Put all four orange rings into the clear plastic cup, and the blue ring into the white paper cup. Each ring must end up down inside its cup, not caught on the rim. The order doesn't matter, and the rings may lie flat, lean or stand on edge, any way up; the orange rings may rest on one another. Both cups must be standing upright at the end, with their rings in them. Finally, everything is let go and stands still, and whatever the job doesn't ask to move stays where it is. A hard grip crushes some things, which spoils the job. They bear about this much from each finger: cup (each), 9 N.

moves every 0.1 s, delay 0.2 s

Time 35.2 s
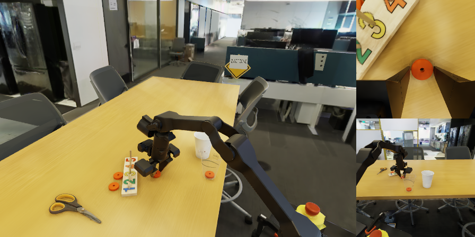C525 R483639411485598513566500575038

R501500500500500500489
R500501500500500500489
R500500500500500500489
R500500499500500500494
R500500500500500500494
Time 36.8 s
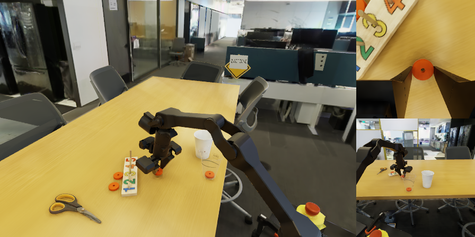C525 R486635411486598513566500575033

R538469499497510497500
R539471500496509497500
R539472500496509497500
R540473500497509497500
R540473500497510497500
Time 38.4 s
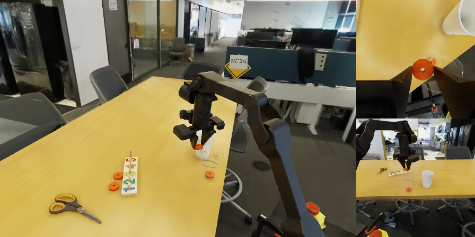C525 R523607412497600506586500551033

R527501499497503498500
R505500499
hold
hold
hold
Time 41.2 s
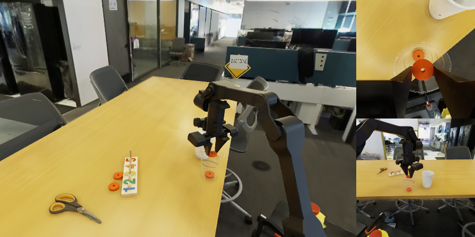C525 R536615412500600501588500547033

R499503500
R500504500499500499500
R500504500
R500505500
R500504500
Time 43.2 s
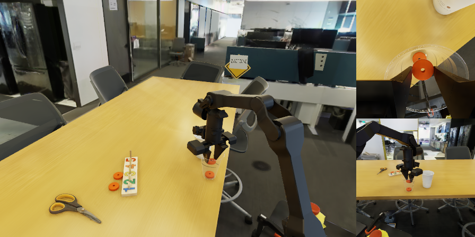C525 R536623412501600500588500547033

hold
hold
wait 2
R500500500500500500514
R499500500500499500508
hold
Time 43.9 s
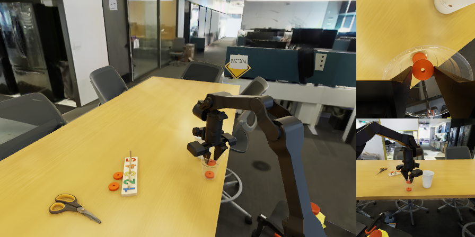C525 R536624412501600500588500547035

hold
hold
hold
hold
hold
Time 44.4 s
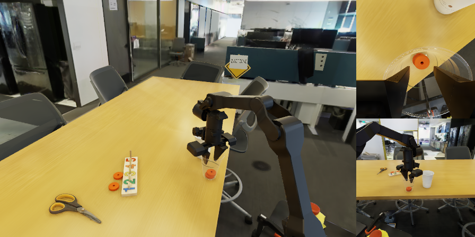C525 R536624412501600500588500547041

R501491500
R500482500
R499468500
R498460499
R486461496502496503500
R475467494505491506500
R472475494506488506517
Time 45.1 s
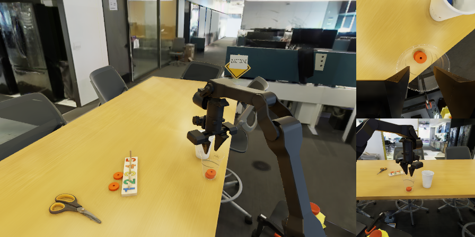C525 R534611412500600501588500548041

R474480494505489506517
R486489497503494504507
R496497499
hold
hold
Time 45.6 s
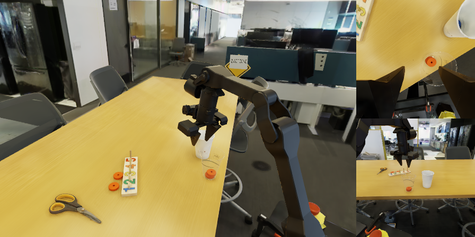C525 R524601409491599507579503561058

hold
hold
R492502502501498500500
R469509504504492503500
R438520505507484507500
R412530501508477510500
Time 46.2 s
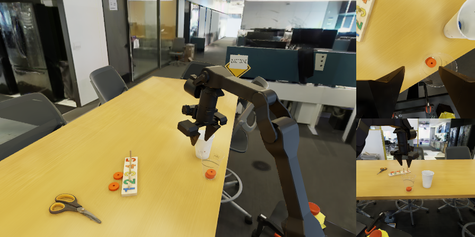C525 R521602410490599508578503562058

R395536491509472511500
R389537478510471513500
R393536465510472513500
R406533458508474512500
R427526461506479510500
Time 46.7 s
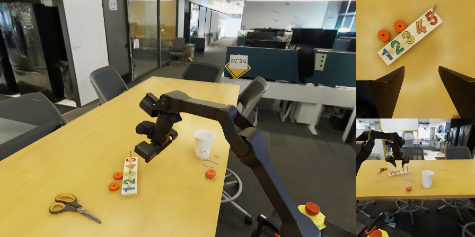C525 R475619404468594513545503589058

R456516473504487506500
R483506490502496503500
R497500499
R501501502
hold
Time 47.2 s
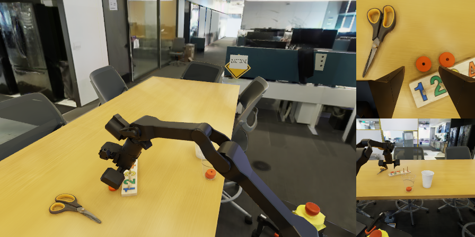C525 R450629390454588509520500598058

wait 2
R499502500
R498503500
R499505500
R498505500
R499505501
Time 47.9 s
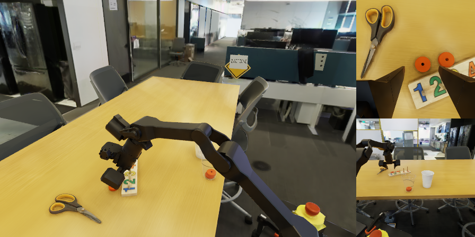C525 R449629391453588510521500598058

R498504501
R498504501
R498505500
R499504501
R499504501
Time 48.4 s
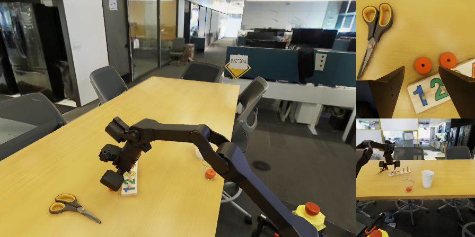C525 R449632391453588510521500598058

R499505501
R499506500
R498505500
R499506501
R498505501
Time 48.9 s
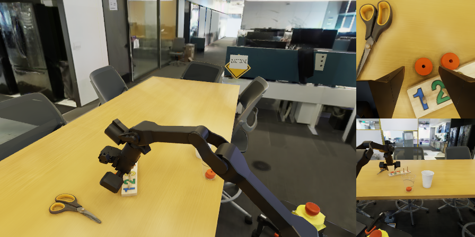C525 R448634391453588510521500598058

R498505500
R499505500
R499505501
R498505501
R499504500
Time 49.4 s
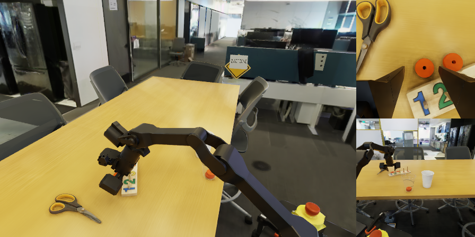C525 R447636391453588510520500598058

R499504500
R499505501
R498504501
R499505501
R499503500500499499494
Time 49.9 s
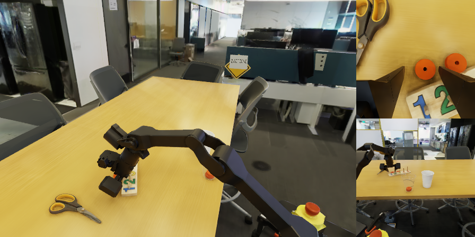C525 R447638391453588510520500598058

R500501500500500500494
R500500500500500500489
R500501500500500500489
R500499501500500500489
R501501500500500500489
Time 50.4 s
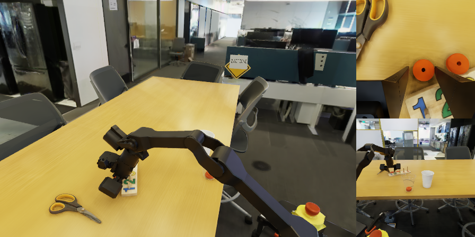C525 R446639391454588509520500598042

R500500501500500500489
R500500500500500500489
R500500500500500500489
R500501500500500500489
R500500500500500500494
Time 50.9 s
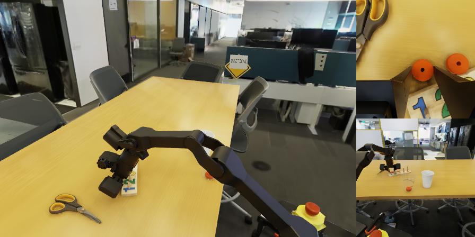C525 R446639391454588509520500598033

R500500500500500500494
R500500500500500500494
R500500500500500500505
hold
hold
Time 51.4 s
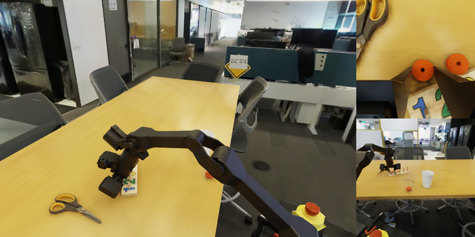C525 R446639391454588509520500598032

R504490500499501499500
R507480500
R516466501499506498500
R524457503498510498500
R532456505497512497500
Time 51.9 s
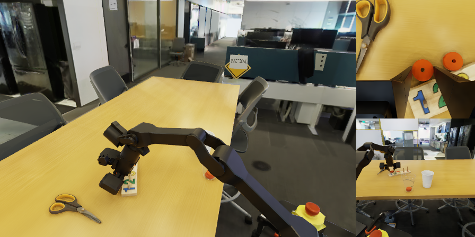C525 R448634391455589509522501598033

R536460507497512497500
R539465508497512496500
R541468508497512496500
R538473508498510496500
R533477507498509497500
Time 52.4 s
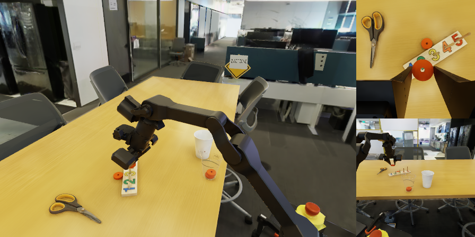C525 R465613395462592514541503591033

R518487504499505499500
R506495501
hold
hold
hold
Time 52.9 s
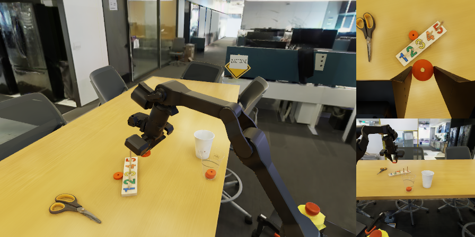C525 R475605398467593516551503586033

hold
R513501508499503498500
R547503524497510493500
R590504539493518487500
R619504539490523483500
R624501525488524484500
R606500509488521487500
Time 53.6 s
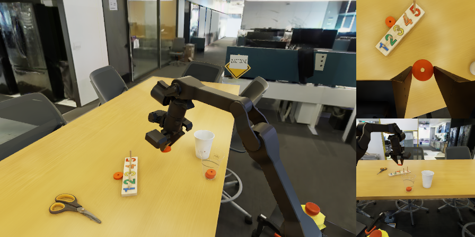C525 R499606408481597514565502576033

R568499499492513492500
R528499497497505497500
R505500499
hold
hold
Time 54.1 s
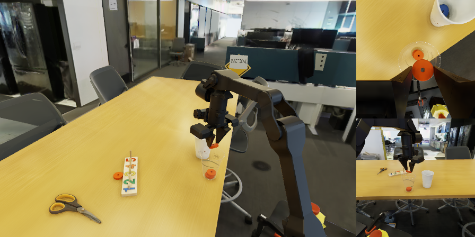C525 R536605412499600504581499558033

hold
R499502500
R500503500
R500505500
R500505500499500499500
R499504500
R500504500
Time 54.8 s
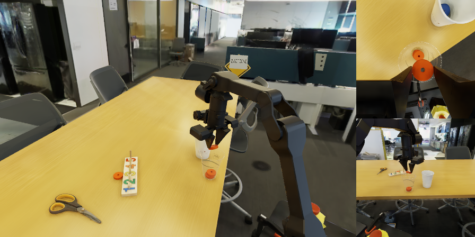C525 R536607412499600504581499558033

R500505500
R500505500
R500505499
R500505500
R500504500
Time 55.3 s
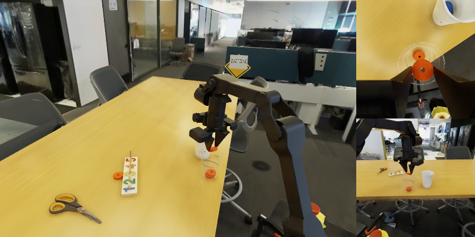C525 R536609412499600503581499558033

R500504500499500500500
R500503500
R500503501
R500503500
R500505500
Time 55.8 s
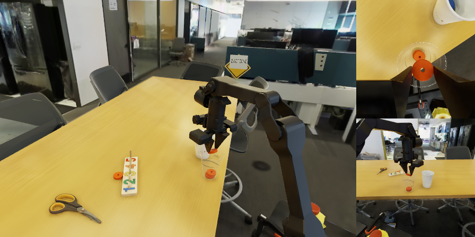C525 R536611412500600502581499558033

R500504500
R500504500
R500504500
R499504500499500500500
R499505499
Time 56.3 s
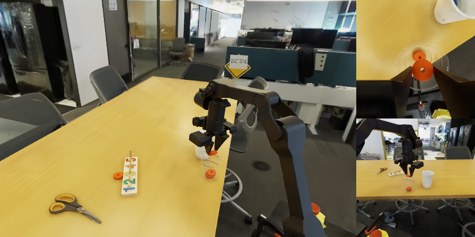C525 R536613412500600502581499558033

R499504500
R500505500
R500505500
R500505500499500499500
R500504500
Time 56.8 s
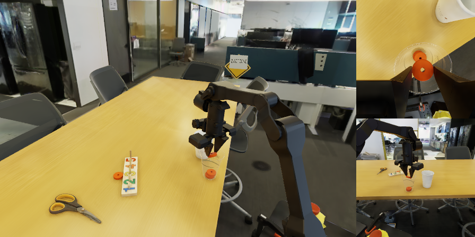C525 R536616412500600501581500558033

R500504500
R500505499
R500505500
R500504500
R501504500
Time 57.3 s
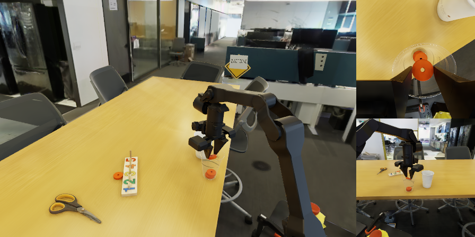C525 R536618412500600500581500558033

R500504500
R500505500
R500505500
R500504500
R500504501499500499500
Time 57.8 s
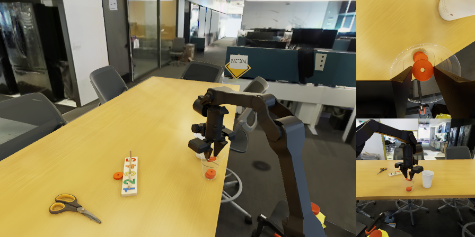C525 R536620412500600500581500558033

R500504500
R499504500
R500505500
R500505500
R500505500
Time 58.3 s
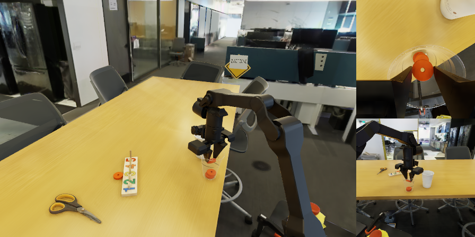C525 R535622412501600499581500558033

R500505500
R500504500
R500503500
hold
hold
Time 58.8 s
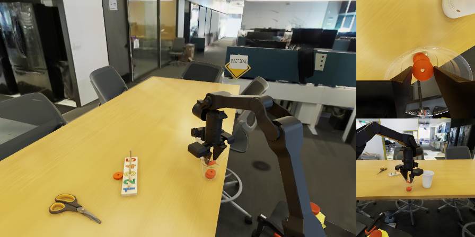C525 R535624412501600499581500558033

hold
R500500500500500500514
R500500500500500500508
hold
hold
hold
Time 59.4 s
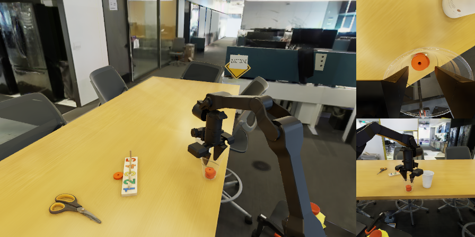C525 R535624412501600499581500558041

hold
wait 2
R500491500
R500482500
R498468500
R498459499
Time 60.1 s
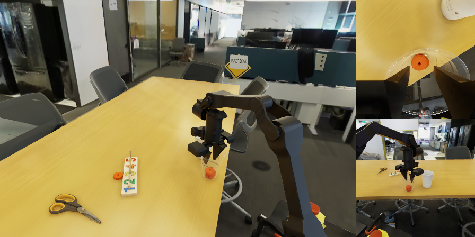C525 R535622412501600500581500558041

R486460500503495504500
R475467498506491507500
R471475499507489508517
R473479499506490507517
R486489500503495504507
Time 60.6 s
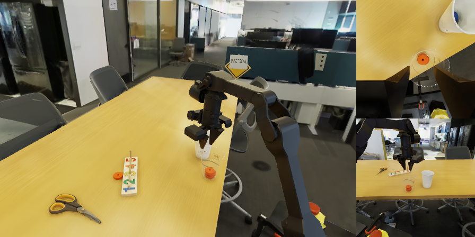C525 R529605412495600504576501565046

R496497500
hold
hold
hold
hold
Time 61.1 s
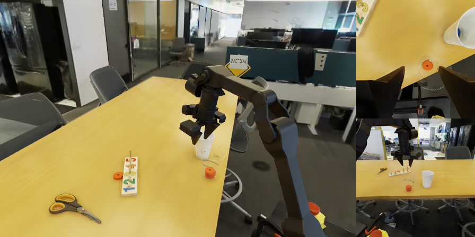C525 R524601412490599508572502570058

R494502501501498501500
R478506506503494504500
R457514511505489507500
R437520513507483510500
R422523511510479512500
R412525506511476514500
R408526498511475515500
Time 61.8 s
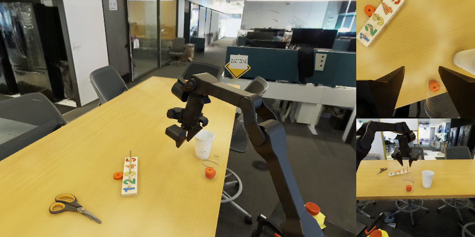C525 R504608416477597512558503581058

R410524490511476516500
R419522484510478514500
R431518480509480512500
R448513482507484510500
R469507489504491506500
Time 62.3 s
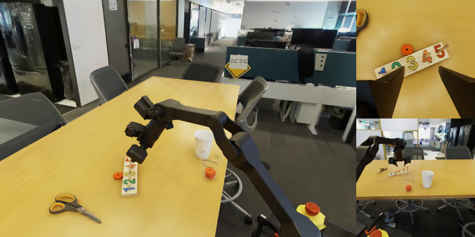C525 R461621411449585513521497598058

R488503496502497502500
R498499500
hold
hold
hold
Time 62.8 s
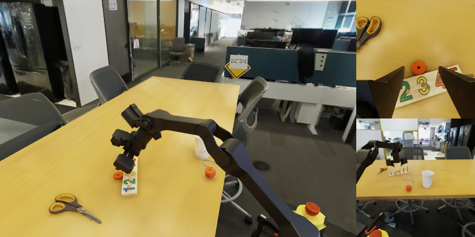C525 R450625407441580511510494599058

hold
R500502500500500500494
R500504501500500500494
R499505500
R499504500
R499506500
R499505501
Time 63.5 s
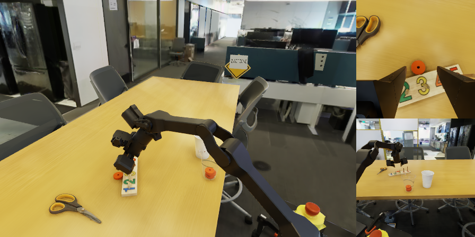C525 R450626407441580511510493599053

R499505500
R499504500
R499505499
R499504500
R499505500
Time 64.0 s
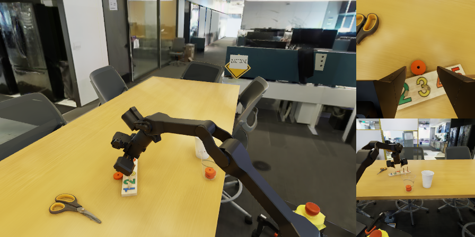C525 R450628408441580511510493599053

R498505500
R498505500
R499504500
R499504500
R499505501
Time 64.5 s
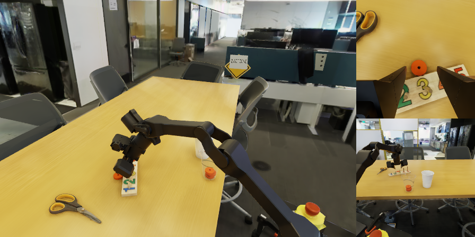C525 R449630408441580511510493599053

R499506501
R499505500
R499503501
R499506500
R499504500
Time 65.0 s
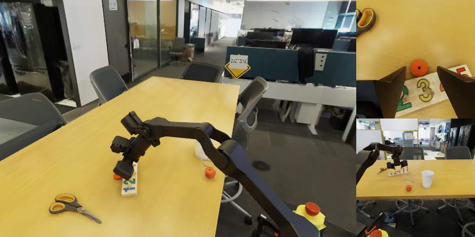C525 R449632408441580511510493599053

R498504500
R498503501
R498505501
R498504501
R498504501
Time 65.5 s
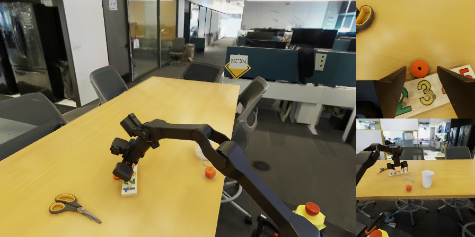C525 R448634408441580511510493599053

R498504500
R499503500
R499503500
R498504500
R498505500
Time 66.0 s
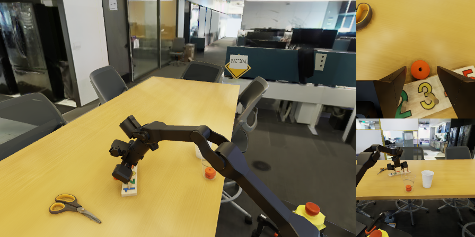C525 R447636408441580511510493599053

R498504501
R498504501
R497504500
R498503500
R499501501500500501494
